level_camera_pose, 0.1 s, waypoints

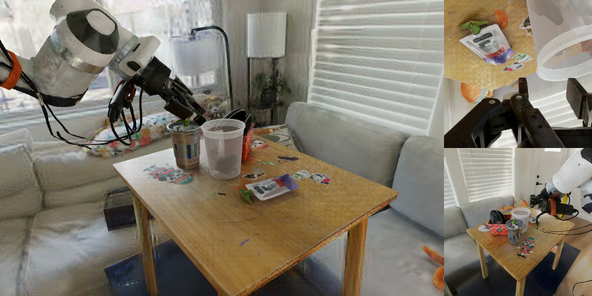R -59 201 682, 68 71 18, -5 -20 98, 42. Camera 391, -1 39 92, 100 3 0
R485550420568571518495480598042

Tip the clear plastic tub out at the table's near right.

R488552421567572518495481598042
